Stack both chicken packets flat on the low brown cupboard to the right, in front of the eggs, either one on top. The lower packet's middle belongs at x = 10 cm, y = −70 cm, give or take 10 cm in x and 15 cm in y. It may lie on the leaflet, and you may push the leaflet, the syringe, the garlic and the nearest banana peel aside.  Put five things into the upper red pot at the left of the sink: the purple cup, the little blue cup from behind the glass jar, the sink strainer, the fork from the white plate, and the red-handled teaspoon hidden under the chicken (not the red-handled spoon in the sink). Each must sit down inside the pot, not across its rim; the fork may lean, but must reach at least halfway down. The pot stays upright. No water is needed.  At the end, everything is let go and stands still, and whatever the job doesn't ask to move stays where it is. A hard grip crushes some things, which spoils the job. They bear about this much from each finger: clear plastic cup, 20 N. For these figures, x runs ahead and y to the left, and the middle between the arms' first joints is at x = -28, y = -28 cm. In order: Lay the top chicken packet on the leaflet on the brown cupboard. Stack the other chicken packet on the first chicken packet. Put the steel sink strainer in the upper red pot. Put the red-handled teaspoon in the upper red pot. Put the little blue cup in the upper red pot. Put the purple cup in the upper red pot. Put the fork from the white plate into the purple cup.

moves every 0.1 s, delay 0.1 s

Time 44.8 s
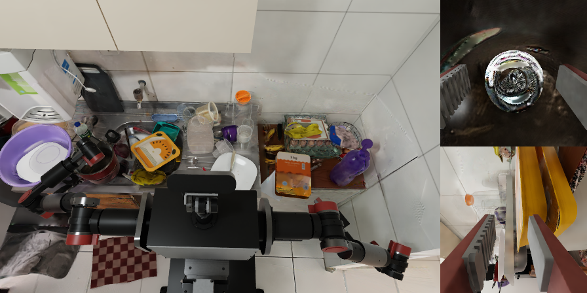C561 R621808346450501586500600499024e649740264 L341776385459589520546500589065e326731321

L502487499
L502487500
L502488500
L502488499500500500495
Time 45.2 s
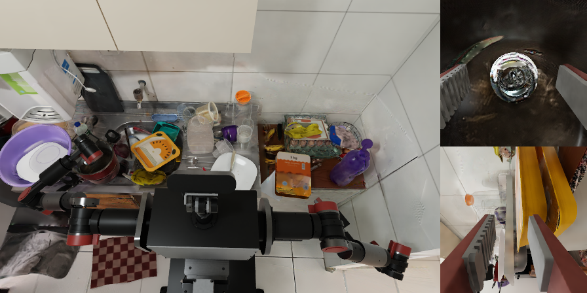C561 R621808346450501586500600499024e649740264 L341771385459589521545500589065e326729323

L502487499500500500495
L501487500500500500490
L501487500501500500490
L502487500501500500490
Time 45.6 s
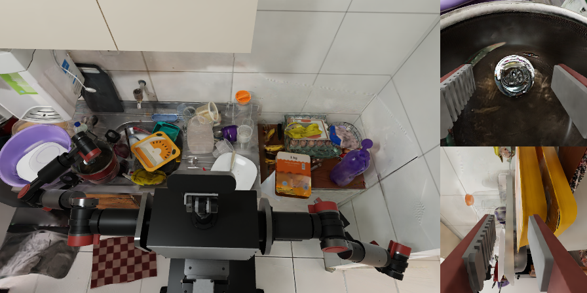C561 R621808346450501586500600499024e649740264 L342766384459589521545500589056e327727325

L502488499500500500490e503500508
L502488499500500500490e504500508
L502488500500500500490
L502488500500500500490
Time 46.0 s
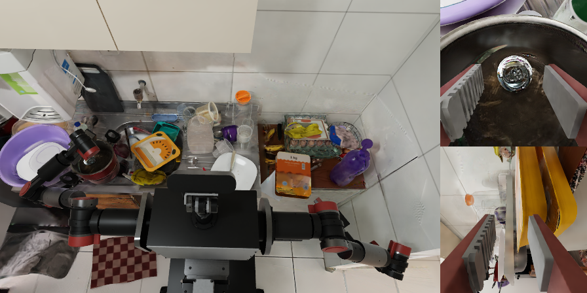C561 R621808346450501586500600499024e649740264 L343760384459589521545500589043e327727327

L502488500500500500490
L501493500500500500492
L500498500
hold
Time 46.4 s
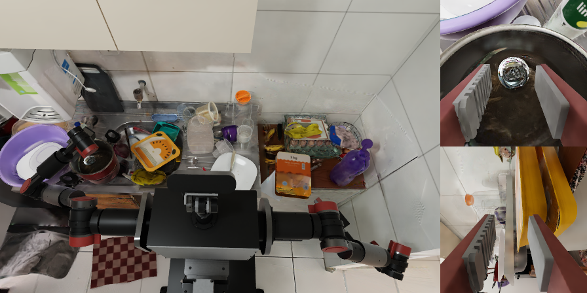C561 R621808346450501586500600499024e649740264 L343757384459589521545500589032e328725330

hold
hold
L510503501499502498500e503503505
L534510505494511493500e513508518
L565513509488522488500e526512535
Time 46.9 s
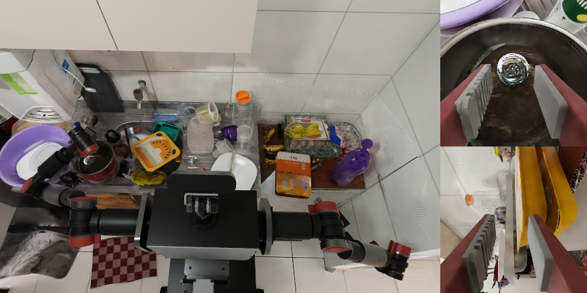C561 R621808346450501586500600499024e649740264 L347758384462590520549501587031e330726333

L590508510485532487500e538509550
L603497507485540488500e548501558
L601485500487543492500e554491558
L587478494490541496500e554483551
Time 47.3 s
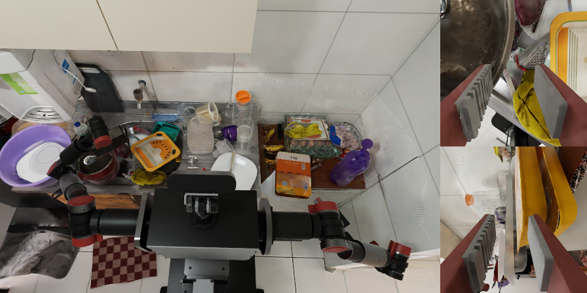C561 R621808346450501586500600499024e649740264 L385760386486598511585506552031e346728351

L566477491493534499500e546480539
L539484493496522501500e530484523
L515493497499509501500e512493509
L503499500
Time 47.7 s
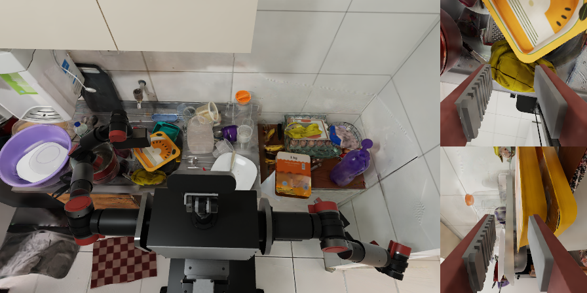C561 R621808346450501586500600499024e649740264 L408752383491599507599508513031e363722365

L500500500
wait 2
L506503502499498499500e503502501
L522512505498495497500e514508504
L543524508496492496500e529515508
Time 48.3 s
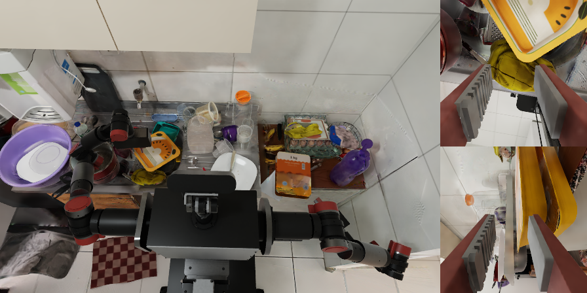C561 R621808346450501586500600499024e649740264 L410753383492599506599508514031e365723366

L562535509494489495500e543520509
L576543508494487495500e553523508
L583547504496486496500e560523504
L586548500498486498500e565521499
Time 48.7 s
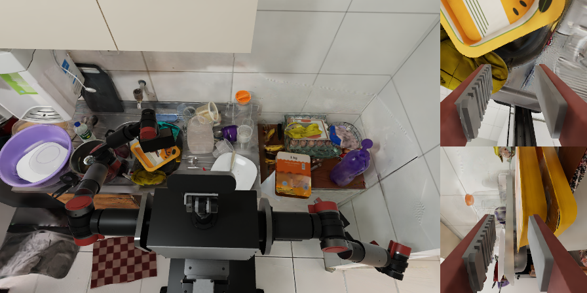C561 R621808346450501586500600499024e649740264 L437769387498600497595503531031e383730368

L584546495500488499500e565517495
L576539493502490500500e560513491
L564531492503492500500e551509490
L549521493503494499500e538505490
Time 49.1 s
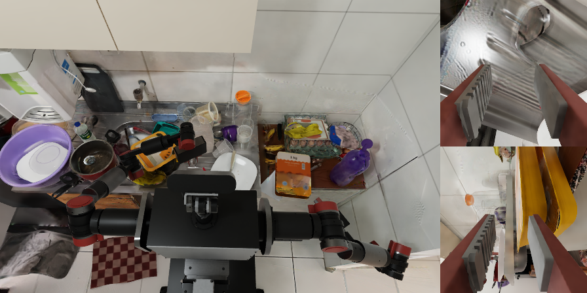C561 R621808346450501586500600499024e649740264 L470787385499600498588502548031e407737366

L529512496502497499500e523503493
L511504498e509501497
L502501499
hold
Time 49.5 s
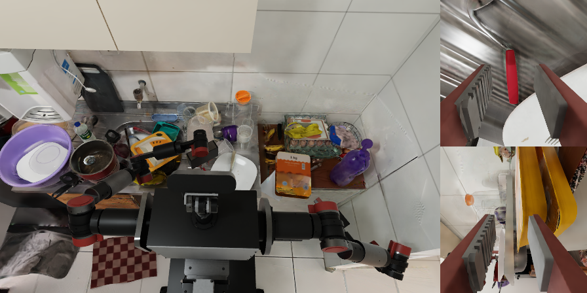C561 R621808346450501586500600499024e649740264 L481791383501600500586500551031e417738364

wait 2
L500505499500498500500
L499510499500497500500
L499512499500497500500e505518487
L499513498500497500500e508522483
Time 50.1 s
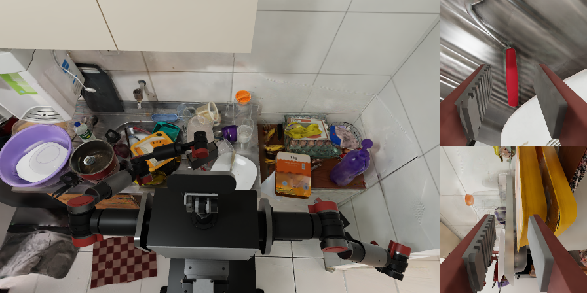C561 R621808346450501586500600499024e649740264 L480794383500600500584500554031e417740362

L500514497
L500514499
L500512499e507514487
L500511499e510516484
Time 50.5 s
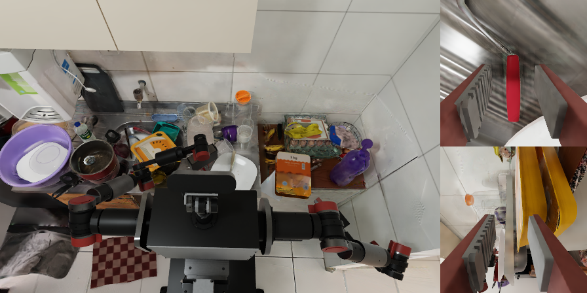C561 R621808346450501586500600499024e649740264 L480800382500600500583500556031e418746358

L501509498
L500507500
L500503500e506506492
Le506506492
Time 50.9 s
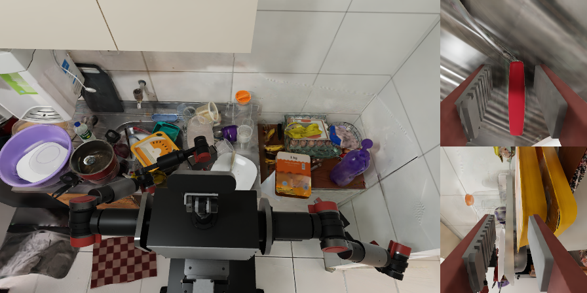C561 R621808346450501586500600499024e649740264 L480802382500600500583500556031e420750354

L501501499500499500493
L501501500500499500493
L501501500500500500486
L501500500500500500486
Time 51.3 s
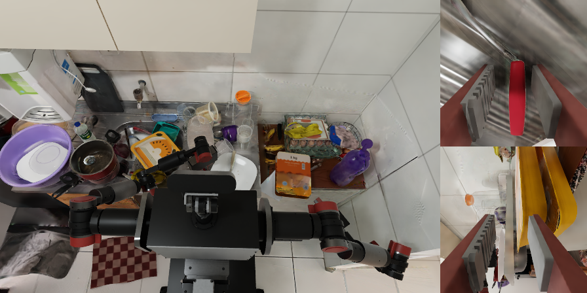C561 R621808346450501586500600499024e649740264 L480802382500600500583500556024e422751352

L498502499500500500487
L499499500500500500490
L500500500500500500492
L500500500500500500494
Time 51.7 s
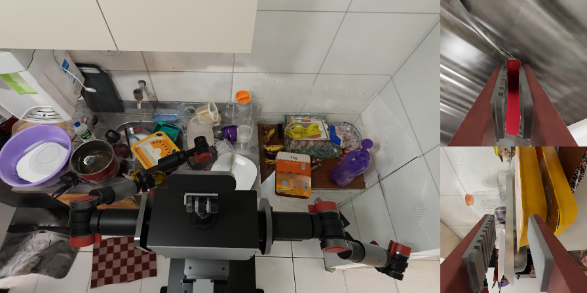C561 R621808346450501586500600499024e649740264 L480802382500600500583500556007e421752352

L500500500500500500495
L500500500500500500495
L500500500500500500495
L498498503
L496497505
L496497506
L496495507e506503494
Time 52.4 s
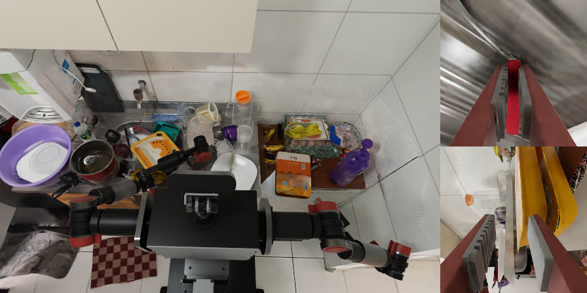C561 R621808346450501586500600499024e649740264 L479802383500600500583500556007e421752352

L495493507e508504493
L497491504
L498489503
L498488503
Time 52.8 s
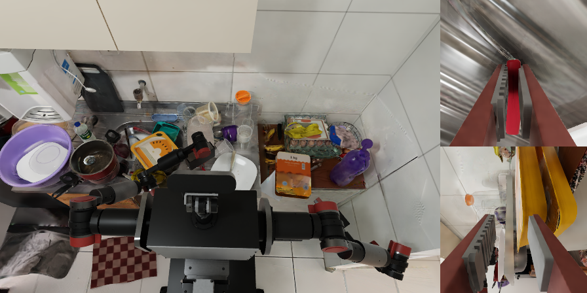C561 R621808346450501586500600499024e649740264 L477799386499600500582501557007e423752351

L499488503
L500494501e506501497
Le505503495
hold
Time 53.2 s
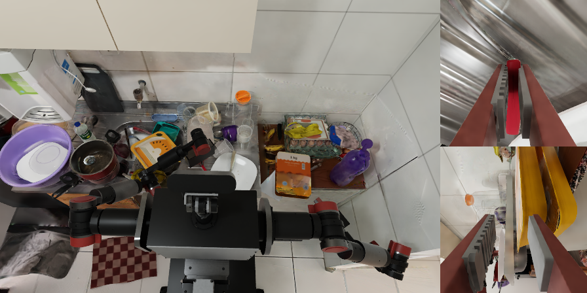C561 R621808346450501586500600499024e649740264 L477795387500600501583500556007e424750352

hold
hold
L498498500500501499494e497500501
L494493500499503497494e491500504
L488487499497506496494e482499508
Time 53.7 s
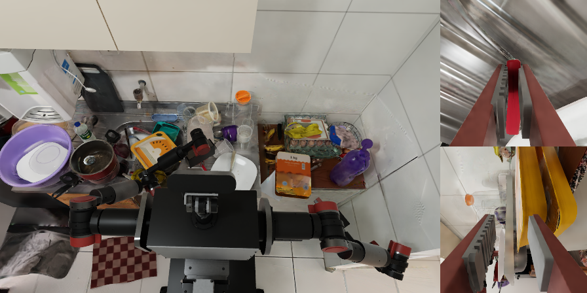C561 R621808346450501586500600499024e649740264 L477795386501600500583499555007e423751352

L481480497497509494494e474497512
L475473496498512492494e465496514
L468467493498515492494e459493515
L462461490500518493494e455489515
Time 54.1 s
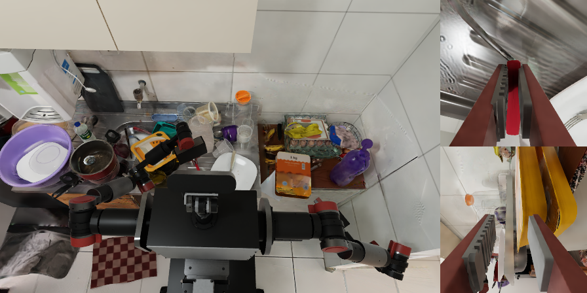C561 R621808346450501586500600499024e649740264 L468785384511599495591493542007e411749357

L457458486502521493494e452486514
L452459481504523495494e450483512
L448461477505524497494e451481509
L448465475506524500494e454479506
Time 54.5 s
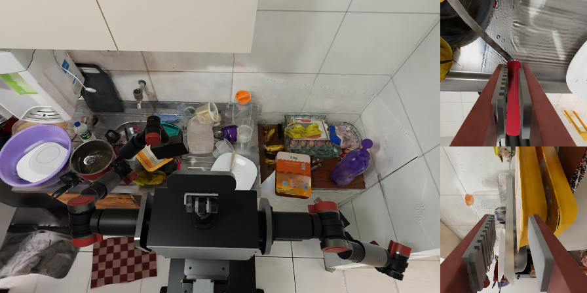C561 R621808346450501586500600499024e649740264 L450768378518598493598483510007e392743363

L449471475507523502494e458478504
L453476477507521503494e463480501
L459482480506518504494e470483499
L469488485505513504494e478487499
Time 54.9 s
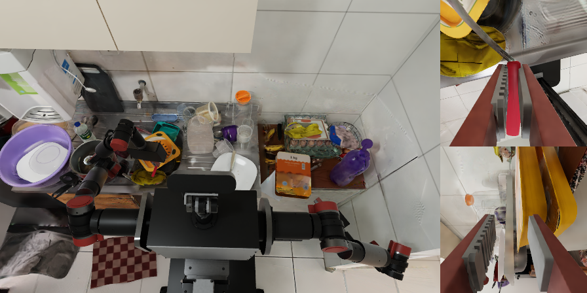C561 R621808346450501586500600499024e649740264 L429756368514599497596486476007e376735364

L481494491503507503494e487492499
L493498497501503501494e495497499
hold
hold
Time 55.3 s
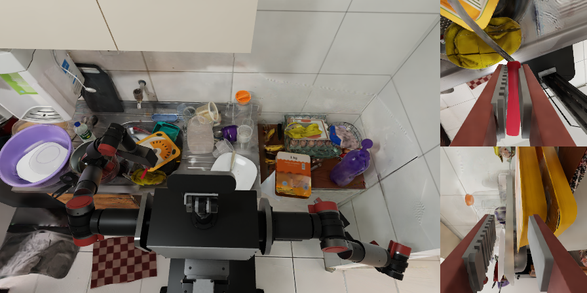C561 R621808346450501586500600499024e649740264 L423754364510599500594490466007e370732364

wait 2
L495501503500496500494e494501497
L480505511498486500494e480504489
L458509519495475500494e463506478
L437512524494465501494e450505467
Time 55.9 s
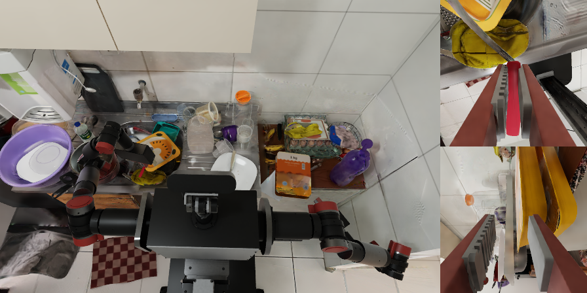C561 R621808346450501586500600499024e649740264 L417755368511599499597489480007e364732361

L420511523495459503494e444499459
L408507518496458505494e445493454
L404501510498460506494e450487453
L411495503500465507494e459483457
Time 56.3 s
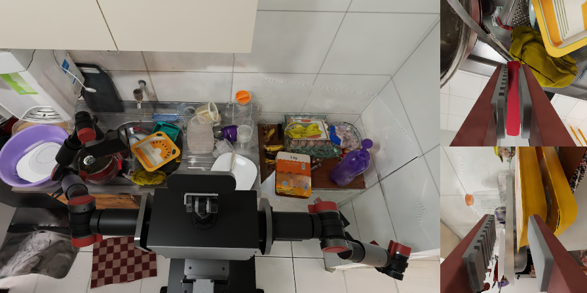C561 R621808346450501586500600499024e649740264 L382758377507600498593494537007e342732345

L429491499501473506494e470483467
L456493498501484504494e483488480
L483497498500494502494e494495492
L497499499
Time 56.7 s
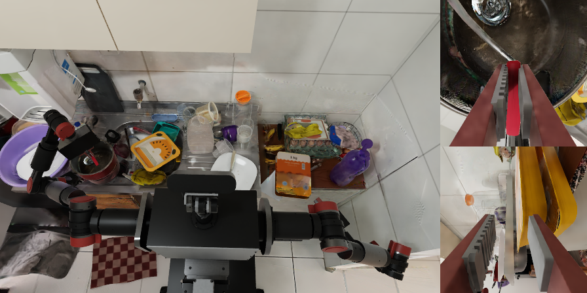C561 R621808346450501586500600499024e649740264 L357755378500600501576500565007e331726333

hold
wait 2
L500505500
L499510500
L499512499
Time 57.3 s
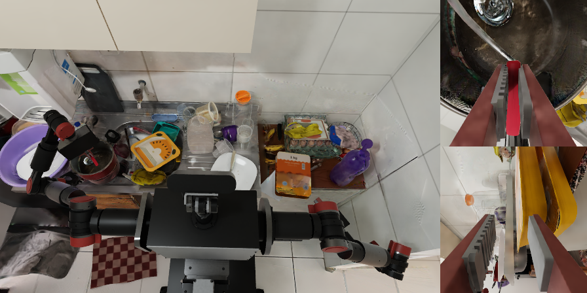C561 R621808346450501586500600499024e649740264 L357756377500600500575500566007e330727332

L500512499
L500512500
L500512500
L500513499
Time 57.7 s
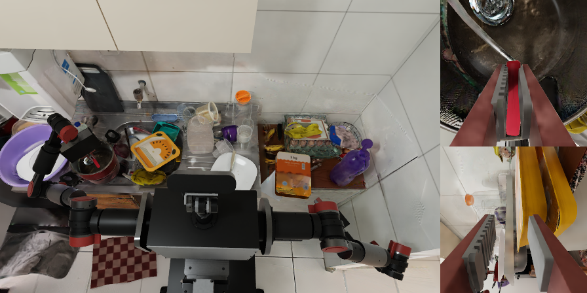C561 R621808346450501586500600499024e649740264 L357761377500600500575500566007e330730330

L500513499
L499512499
L499512499
L500512499
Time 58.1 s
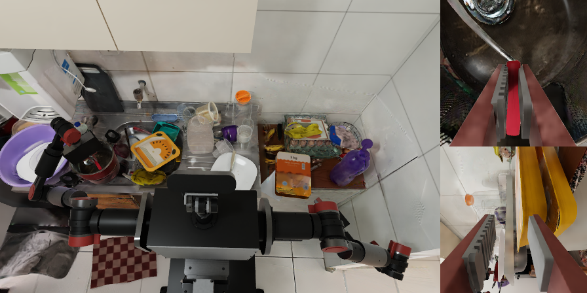C561 R621808346450501586500600499024e649740264 L357767377500600500575500566007e331732327

L500512499
L500512500
L500513500
L500513499
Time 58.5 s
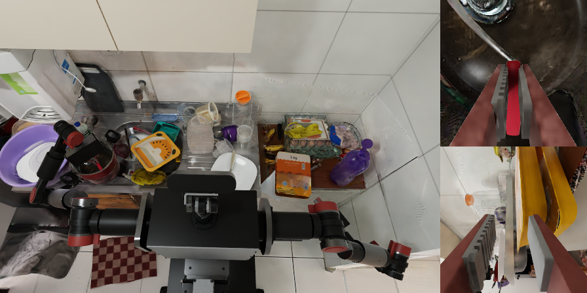C561 R621808346450501586500600499024e649740264 L357772377500600500575500566007e331735325

L500512499
L500510499
L500509499
L499509500
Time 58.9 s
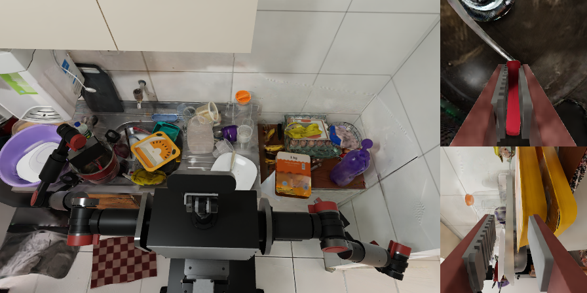C561 R621808346450501586500600499024e649740264 L356776377500600500575500566007e331737323

L499508500
L500504500500500500516
L500501500500500500516
L500500500500500500511
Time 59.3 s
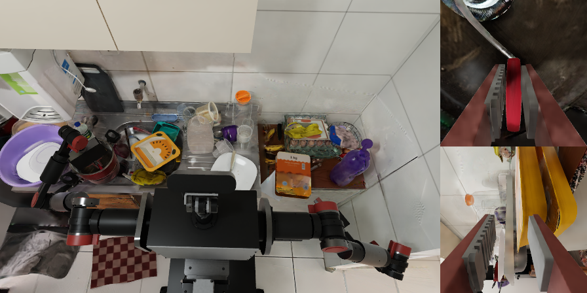C561 R621808346450501586500600499024e649740264 L356779377500600500575500566016e331738322

hold
hold
hold
L501495500
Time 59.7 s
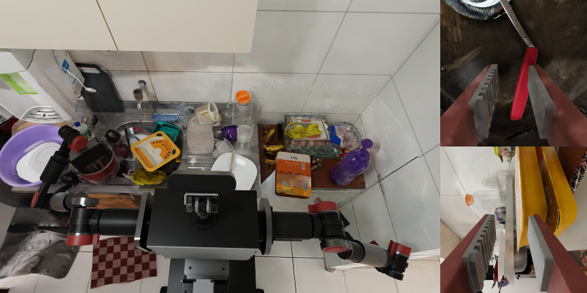C561 R621808346450501586500600499024e649740264 L356779377500600500575500566022e331738322

L501490501
L500487502
L501486502
L501487502
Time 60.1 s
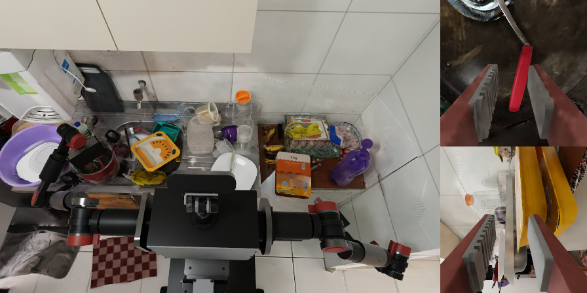C561 R621808346450501586500600499024e649740264 L357775377500600500575500566022e331737324

L501487502
L501487501
L501486502
L501486502500500500505
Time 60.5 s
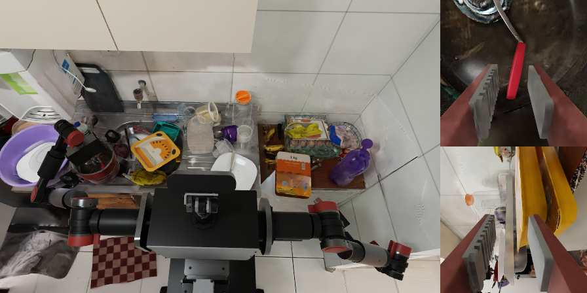C561 R621808346450501586500600499024e649740264 L357770378500600500575500566022e331734327

L501486502500500500505
L500487502500500500511
L500487502501500500509
L501487501501500500513
